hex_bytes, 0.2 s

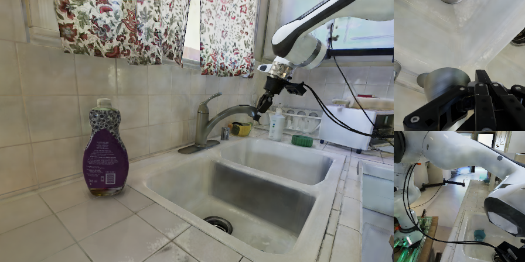R 249 112 813, -35 94 6, -12 2 -99, 0. Camera 272, 1 22 98, 100 -6 0

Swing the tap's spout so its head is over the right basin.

8057E57FD7E48067E5FFF
